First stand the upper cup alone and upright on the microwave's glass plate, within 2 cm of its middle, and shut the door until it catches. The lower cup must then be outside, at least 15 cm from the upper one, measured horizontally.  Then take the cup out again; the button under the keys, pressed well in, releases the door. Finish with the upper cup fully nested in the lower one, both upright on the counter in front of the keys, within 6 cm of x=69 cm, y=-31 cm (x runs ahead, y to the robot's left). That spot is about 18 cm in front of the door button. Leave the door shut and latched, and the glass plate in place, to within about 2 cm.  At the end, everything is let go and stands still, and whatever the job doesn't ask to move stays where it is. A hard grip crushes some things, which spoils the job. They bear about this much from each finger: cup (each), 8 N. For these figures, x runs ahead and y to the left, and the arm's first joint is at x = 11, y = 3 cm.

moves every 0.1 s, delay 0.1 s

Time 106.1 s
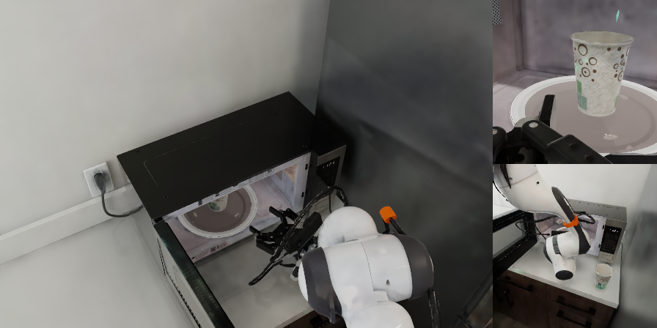C546 R506776459424499565565498576088e548676349

R483502526502502504500
R484499524502501503500
R485498522
R486499519
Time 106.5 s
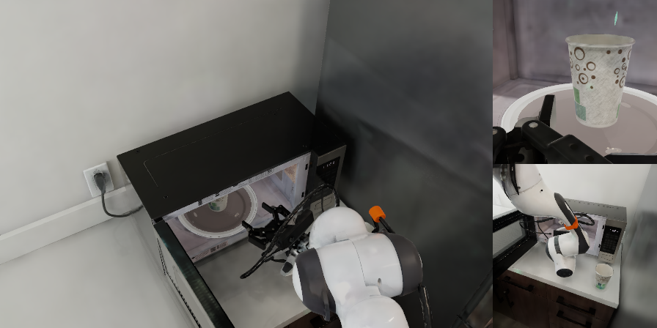C546 R501777464425496566566499575088e547680352

R488499517
R488500515
R489500514
R489500513
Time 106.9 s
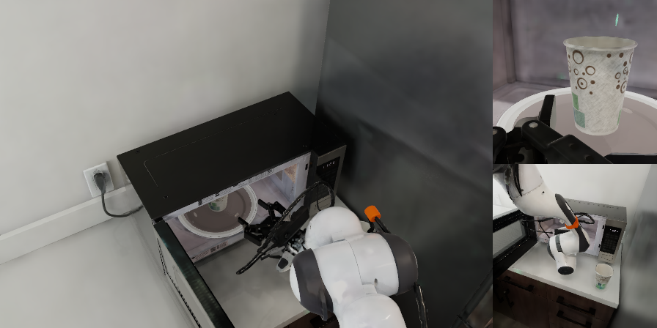C546 R498777467425495566566499575088e546683353

R489500513
R491499511
R493499509
R495498508
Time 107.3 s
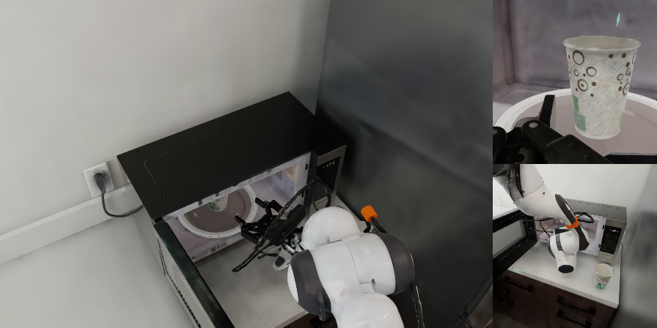C546 R496778469425495566566499575088e545684354

R497498507
R497498505
R498499503
hold
